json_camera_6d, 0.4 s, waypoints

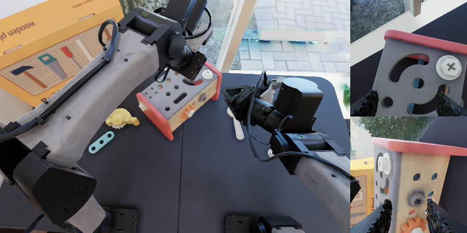R 152 -62 507, -50 -47 73, 43 60 68, 35. L 37 -152 503, 27 -11 96, 82 55 -17, 58. Camera 614, -3 -39 -92
{"right": {"position": [0.152, -0.062, 0.507], "rotation": [0.756, -0.648, 0.094, 0.428, 0.597, 0.678], "gripper": 0.035}, "left": {"position": [0.037, -0.152, 0.503], "rotation": [0.510, -0.826, -0.239, 0.816, 0.553, -0.168], "gripper": 0.058}}

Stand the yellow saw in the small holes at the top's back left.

{"right": {"position": [0.152, -0.062, 0.507], "rotation": [0.756, -0.648, 0.093, 0.428, 0.596, 0.679], "gripper": 0.036}, "left": {"position": [-0.129, -0.137, 0.522], "rotation": [0.649, -0.755, 0.094, 0.761, 0.648, -0.044], "gripper": 0.058}}
